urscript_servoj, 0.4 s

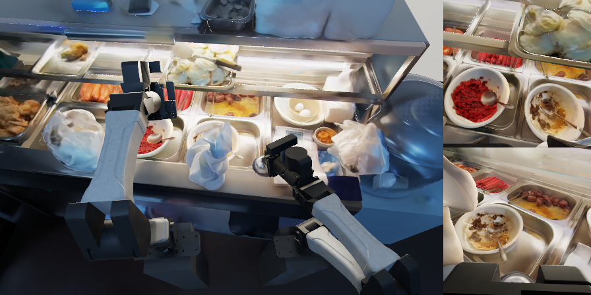R joints 21 43 27 -7 -3 -1, 262 -110 104, 83 39 -39, 42 -91 0, 9. L joints -1 72 72 -42 1 -1, 336 224 286, 74 -1 -67, 1 -100 3, 74. Camera -164 47 842, 55 -1 -83, -4 -100 -2
servoj([0.3592, 0.7502, 0.4640, -0.1194, -0.0538, -0.0184]) # right
rq_move(223) # right
servoj([-0.0120, 1.2603, 1.2512, -0.7251, 0.0152, -0.0172]) # left
rq_move(0) # left

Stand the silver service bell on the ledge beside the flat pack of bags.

servoj([0.5455, 0.6777, 0.3684, -0.0990, -0.0035, 0.0024]) # right
rq_move(255) # right
